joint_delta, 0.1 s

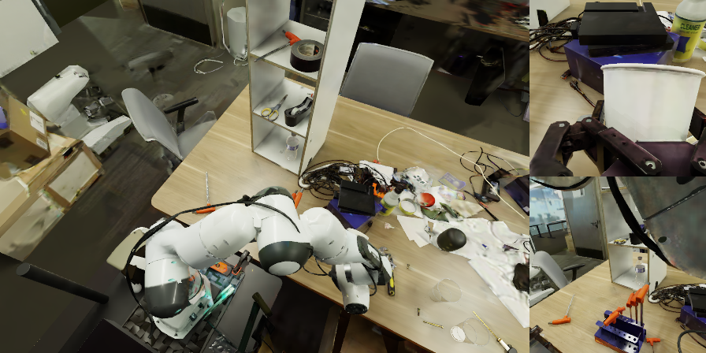R joints -48 51 -11 -103 100 118 31, 498 -459 117, 86 18 -47, 21 -98 0, 78. Camera -58 -324 1236, 48 26 -83, 49 -87 1

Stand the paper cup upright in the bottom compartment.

R500506501505500502501499
